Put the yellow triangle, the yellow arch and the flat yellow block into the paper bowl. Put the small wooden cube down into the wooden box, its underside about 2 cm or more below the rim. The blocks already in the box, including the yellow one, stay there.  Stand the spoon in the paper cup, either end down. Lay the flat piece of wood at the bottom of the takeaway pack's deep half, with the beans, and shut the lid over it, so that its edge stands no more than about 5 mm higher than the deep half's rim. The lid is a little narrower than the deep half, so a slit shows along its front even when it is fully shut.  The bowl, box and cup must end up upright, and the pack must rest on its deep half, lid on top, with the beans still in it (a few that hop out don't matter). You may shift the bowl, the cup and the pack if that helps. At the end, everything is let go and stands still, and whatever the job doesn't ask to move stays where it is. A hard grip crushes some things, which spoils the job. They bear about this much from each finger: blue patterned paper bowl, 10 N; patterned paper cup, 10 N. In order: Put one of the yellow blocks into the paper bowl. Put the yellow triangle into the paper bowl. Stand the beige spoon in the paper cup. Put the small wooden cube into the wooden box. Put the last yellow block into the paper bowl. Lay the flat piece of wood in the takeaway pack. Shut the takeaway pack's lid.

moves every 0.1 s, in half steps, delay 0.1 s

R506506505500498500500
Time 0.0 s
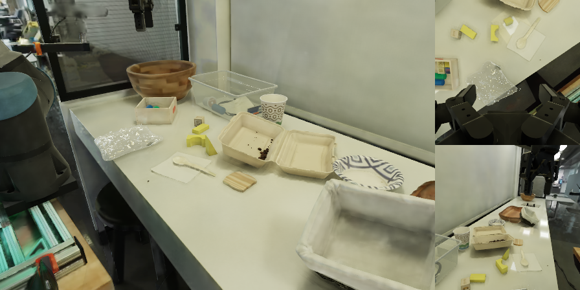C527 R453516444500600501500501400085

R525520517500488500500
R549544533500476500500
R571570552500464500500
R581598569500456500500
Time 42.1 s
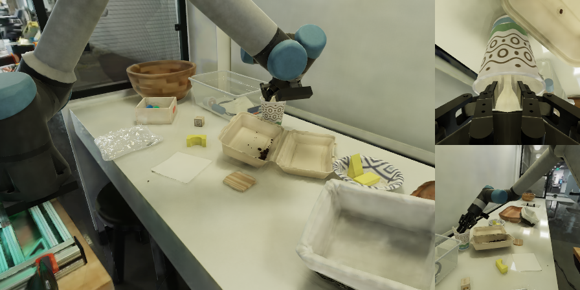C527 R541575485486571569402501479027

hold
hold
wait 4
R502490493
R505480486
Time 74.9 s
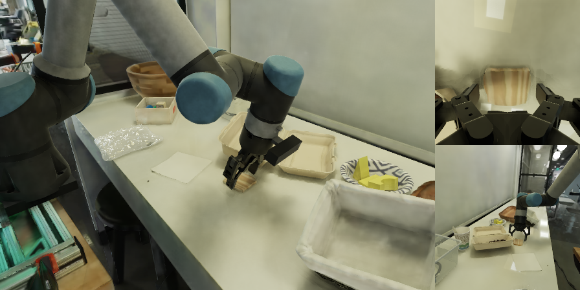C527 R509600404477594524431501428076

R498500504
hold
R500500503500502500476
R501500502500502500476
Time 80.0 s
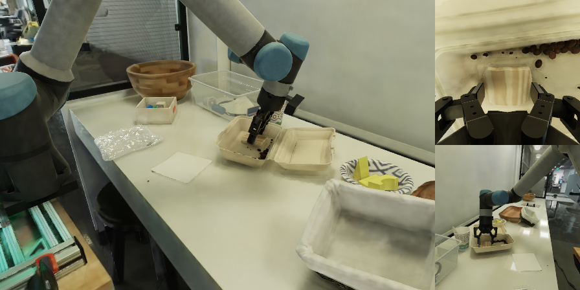C527 R524597455472594517452501412061

R496514498
R496514498
R496512498
R496508498500502503515
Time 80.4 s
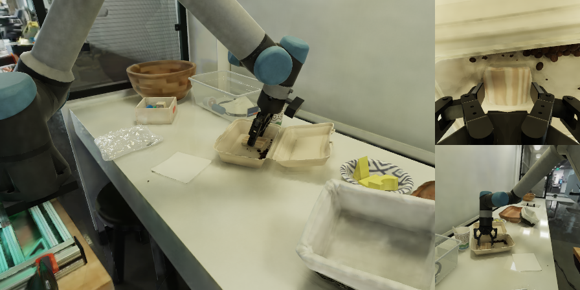C527 R524598455472594517452501412061

R494506499500502503515
R496506498498500501515
R497506500500500500506
hold
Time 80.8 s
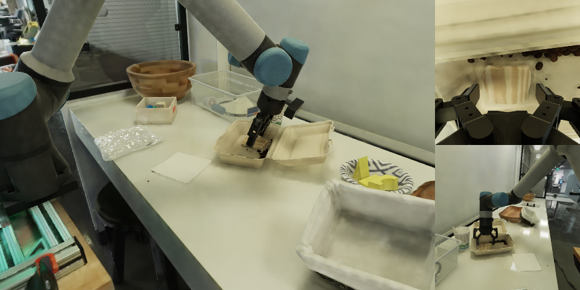C527 R523599455471594517452501413076

hold
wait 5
R500488500
R500476500
R500464500
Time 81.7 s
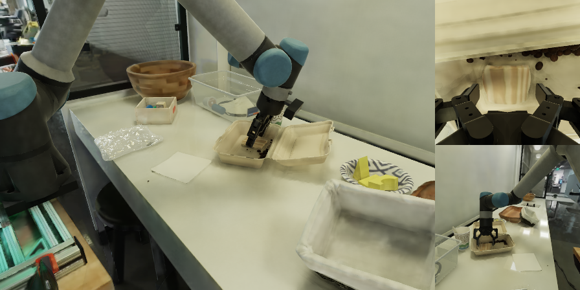C527 R523599455471594517451501413076

R503462500
R506460501
R507472500
R507482500
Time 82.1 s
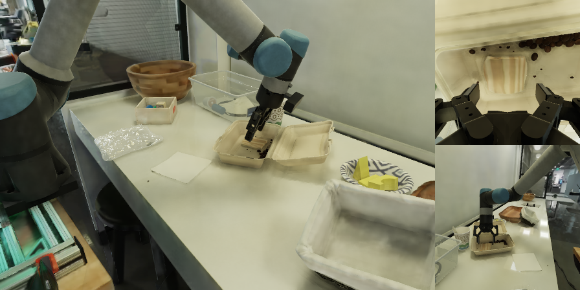C527 R522594455470594517451500413076

R506490501
R506490501
R504494499
R503496500
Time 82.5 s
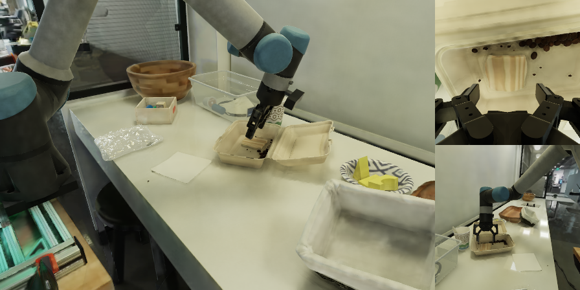C527 R523592455471594517451501413076

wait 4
R509498498
R531492492500498503500
R562484484501496504500
R591478472502494509500
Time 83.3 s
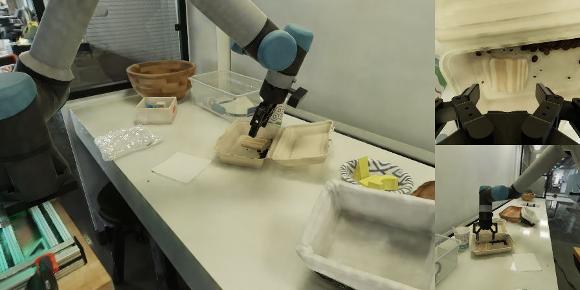C527 R527590455471594517452500412076

R609472462502494509500
R614468453503492510500
R610466446503492510500
R602466442504492512500
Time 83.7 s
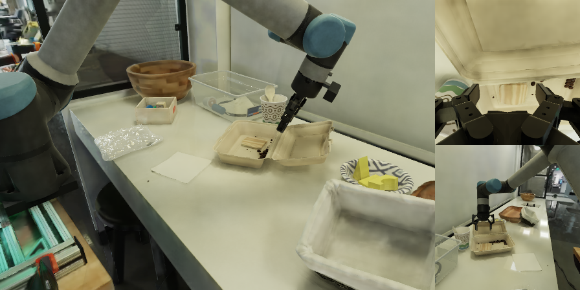C527 R546584448465592517456499410076

R587468443504494512500
R569472449504494509500
R549480459503496508500
R530492473504498505500
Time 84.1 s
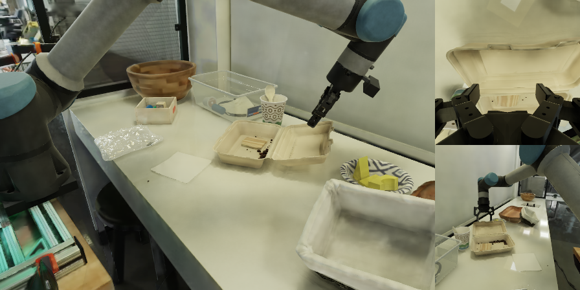C527 R562576438459590517460499409076

R512502486
R502508496
R499508498
R497508500
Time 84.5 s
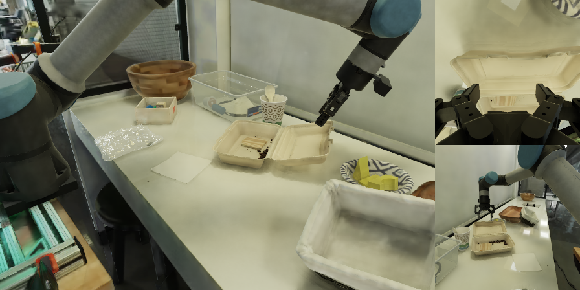C527 R564575436458589518460500408076

R497508500
R500506500
R500504500
hold
hold
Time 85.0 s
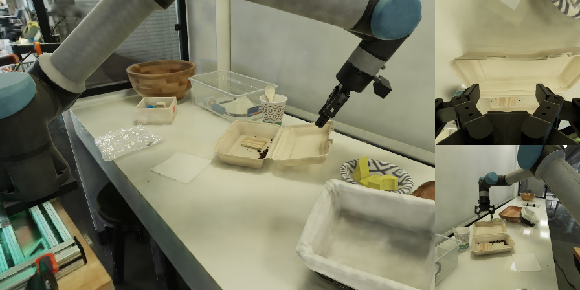C527 R564576436457589518460500408076

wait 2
R508504494
R527512480500498503500
R550524463502496506500
R564532448503494508500
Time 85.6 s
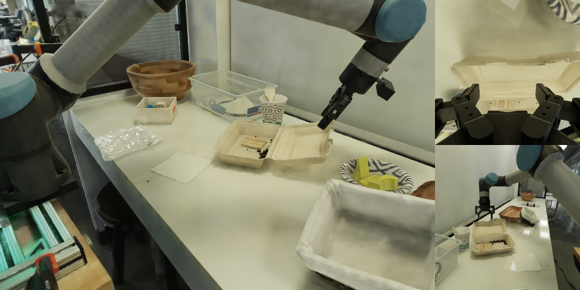C527 R567577434456588518461499408076

R563538444505494506500
R549536449505496506500
R531526465504498505500
R512512483
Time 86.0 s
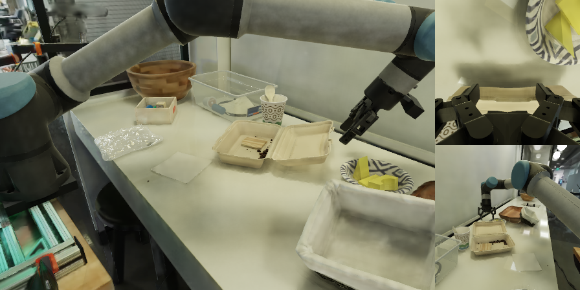C527 R577583424452586519463500407076

R504504495
hold
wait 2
R496510501
R490520503
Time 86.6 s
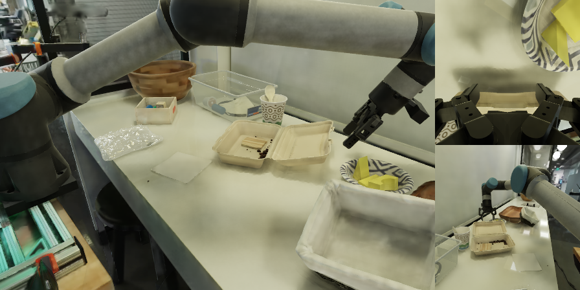C527 R578585423451585520463501407076

R484526505
R485524506
R485522506
R490512507
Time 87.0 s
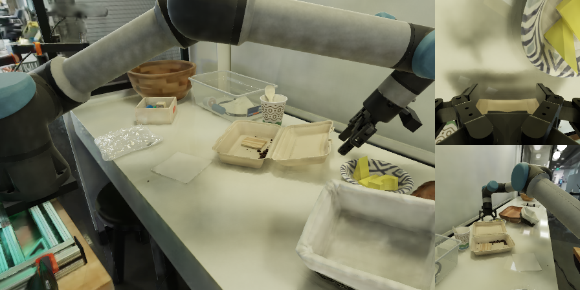C527 R575590423451585520464500407076

R489510508
R486512511
R481518511
R481516511
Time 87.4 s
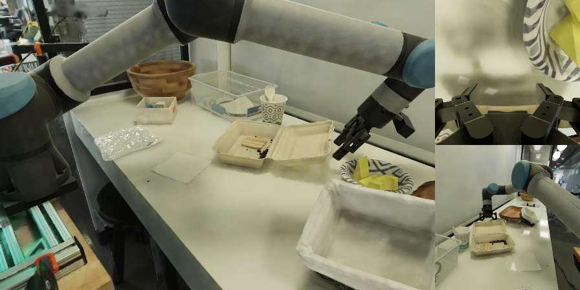C527 R573594424451585519464500407076

R481516511
R480516513
R480518513
R486510511
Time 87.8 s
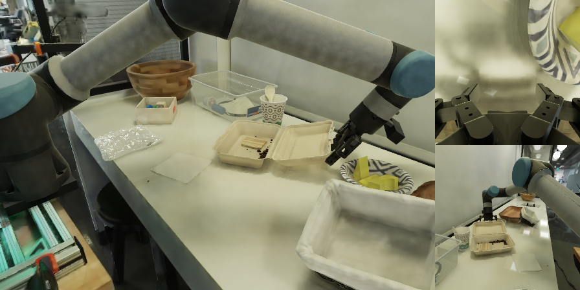C527 R569598426451585519464500407076

R489496508
R489484508
R490472507
R495464506
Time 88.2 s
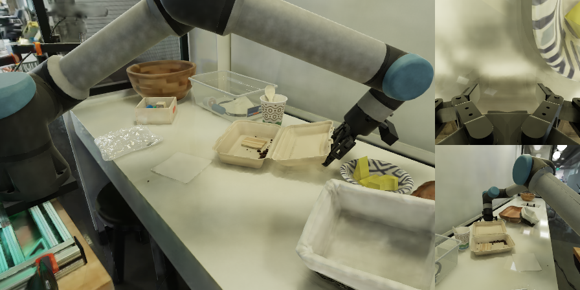C527 R567599427451585519464500407076

R498460504
R501458504
R501460504
R498460507
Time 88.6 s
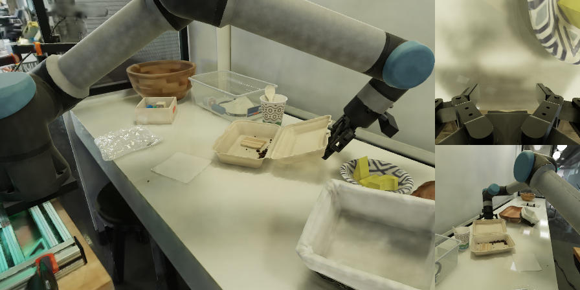C527 R566593427451585519464500407076

R493460508
R489460508
R489462508
R487462510
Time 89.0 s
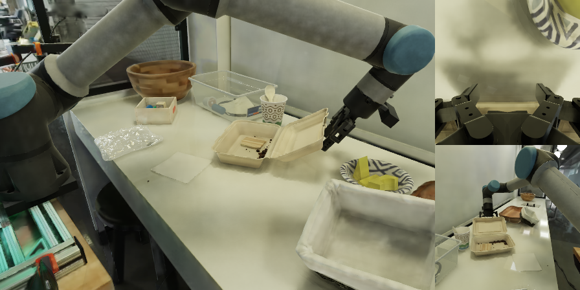C527 R565587427451585519464500407076

R490470507
R488472507499498496500
R486472508498498494500
R483466510497498492500
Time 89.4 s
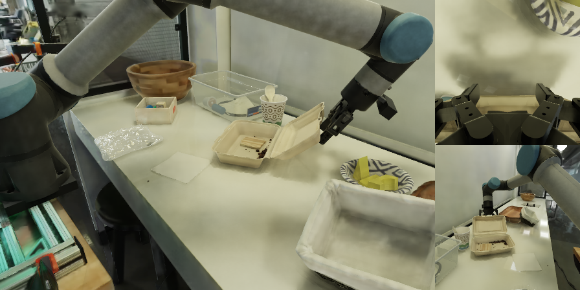C527 R563583428452586519464501407076

R483464510497500492500
R483466510497500492500
R486472508497500492500
R486474508497500492500
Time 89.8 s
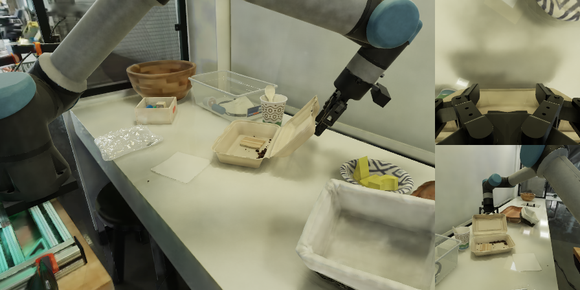C527 R560578429456588517464500407076

R484474509497500492500
R480470510497500490500
R480470510497500490500
R478468511497500490500
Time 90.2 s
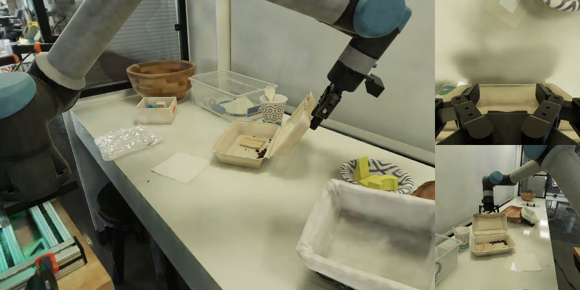C527 R557574431460590516464501407076

R487478510496500495500
R484480509496500495500
R482480509497500492500
R474476512497500490500
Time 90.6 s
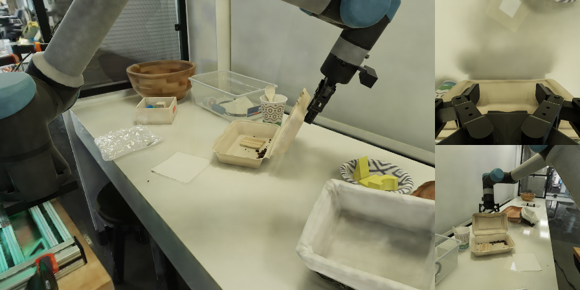C527 R554571432464592514464500407076

R474476512497500490500
R475478513496500491500
R474480512496500491500
R472484513496500491500
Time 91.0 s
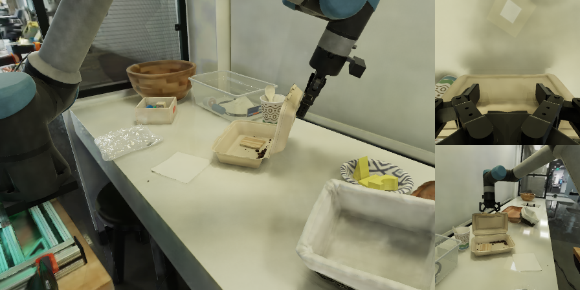C527 R550567434470594512464501407076

R470486513497500490500
R471486514496498488500
R472486513496498491500
R472490513496500491500
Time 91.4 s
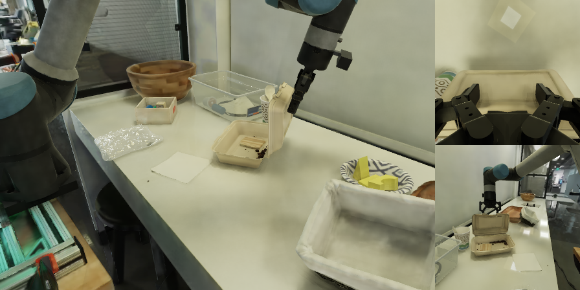C527 R545566435475596510464501407076

R470494513496500491500
R468496514497500490500
R468496514496500491500
R472496513497500492500
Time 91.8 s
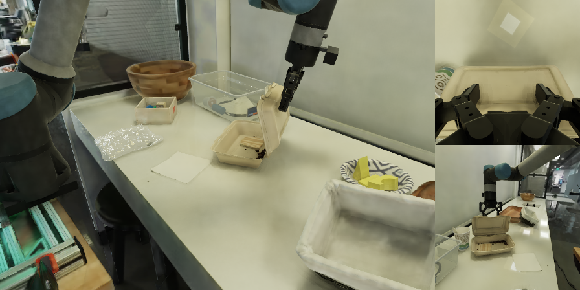C527 R540565437481598508465501407076

R472498513496500491500
R472500513497500490500
R470504513496500488500
R470504513497500490500
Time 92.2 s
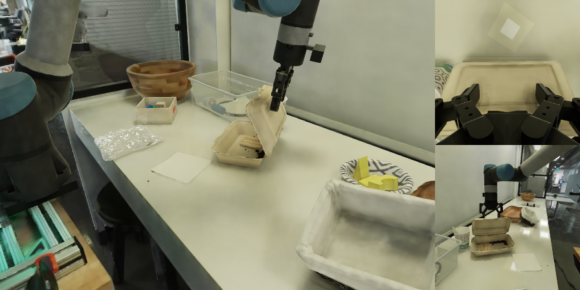C527 R535566439486599506464500407076

R474502512497500492500
R474504512497500492500
R474508512496500491500
R472512513496500488500
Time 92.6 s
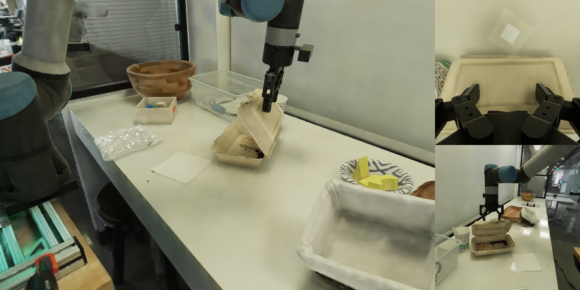C527 R530567441491600504464500407076

R472512513496500488500
R477510509497500492500
R477512509498500494500
R477514509498500494500
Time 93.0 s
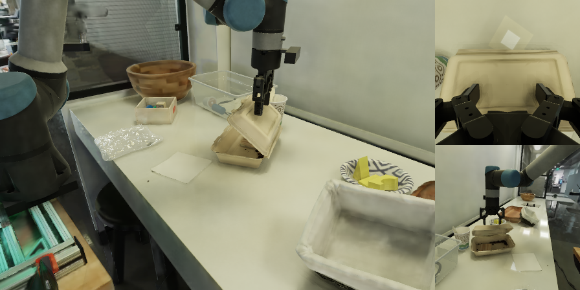C527 R526570443497600502464500407076

R476518511498500494500
R477516509
R480514510498500497500
R483514508
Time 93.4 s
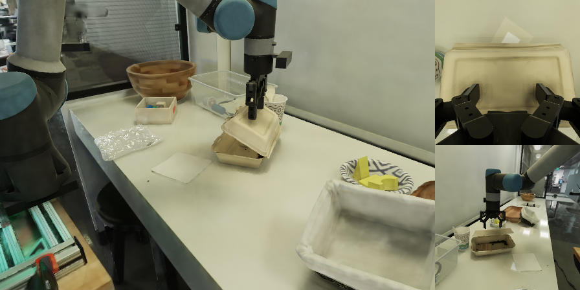C527 R522573444500600500464500407076

R486514508
R488516507
R488516507
R488516504
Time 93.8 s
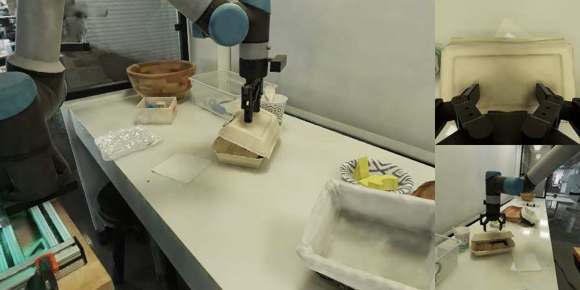C527 R520576445501600500464500407076

R488514504
R489514506
R491512504
R491512504
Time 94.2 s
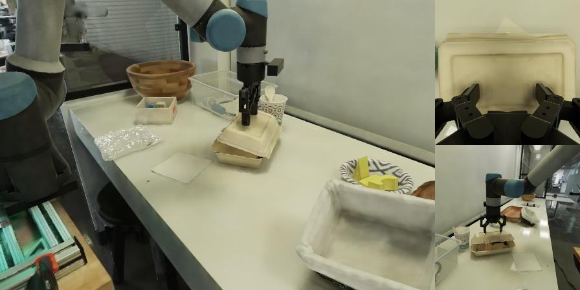C527 R518578446501600500464500407076

R492510503
R494510505
R495510504
R494510502
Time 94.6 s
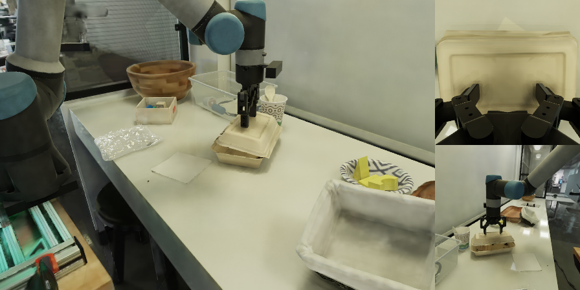C527 R518580446501600500464500407076

R494510502
R494508502
R494508502
R494508502
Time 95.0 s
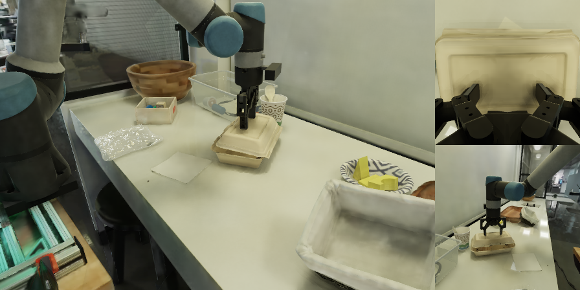C527 R517581446501600500464500407076

R494508502
R495506504
R495506504
R495506504
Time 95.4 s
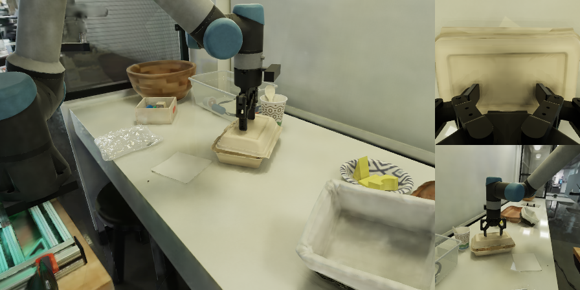C527 R517582447501600500464500407076

R496506501
R497506502
R497508502
R498508501
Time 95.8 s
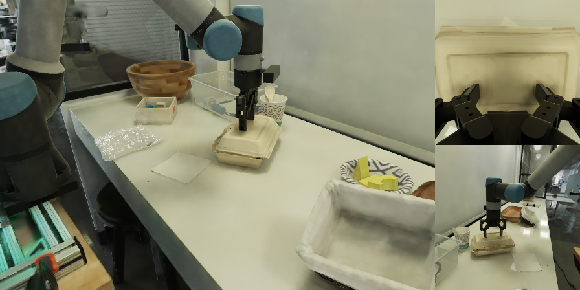C527 R517583447501600500464500407076

R497506500
R498504501
hold
hold
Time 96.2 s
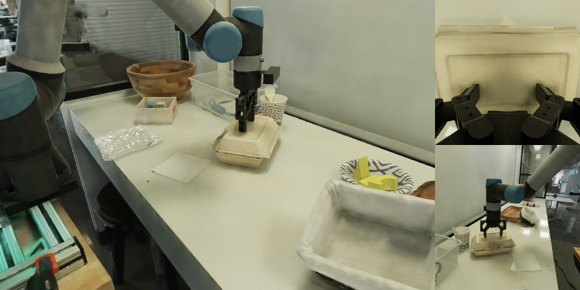C527 R517583447501600500464500407076

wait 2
R498490501
R498478501
R498466501
R501464502
R501472502
